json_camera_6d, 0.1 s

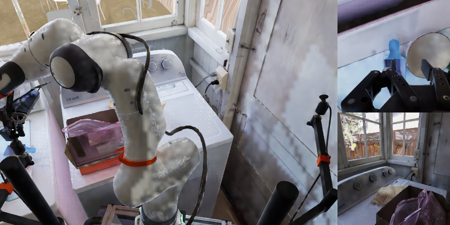R -596 104 1001, -2 81 58, 7 58 -81, 50. Camera 892, 0 -73 -68
{"arm": {"position": [-0.596, 0.104, 1.001], "rotation": [0.997, -0.028, 0.067, 0.070, 0.584, -0.809], "gripper": 0.050}}

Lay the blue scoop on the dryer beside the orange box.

{"arm": {"position": [-0.596, 0.097, 1.013], "rotation": [0.997, -0.041, 0.062, 0.074, 0.618, -0.782], "gripper": 0.050}}
